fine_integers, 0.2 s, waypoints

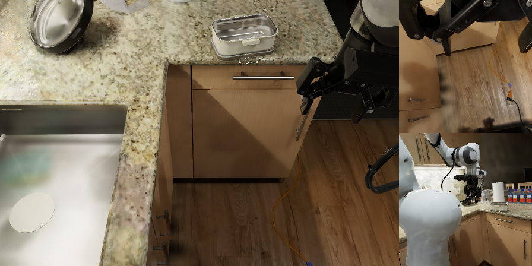R 376 183 196, -4 14 -99, -15 -98 -13, 88. Camera 2 424 624, 63 -2 -78, -3 -100 0
37647,18331,19645,-29971,2163,804,8840

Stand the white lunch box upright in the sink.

39164,19089,19423,-30081,1982,454,8840
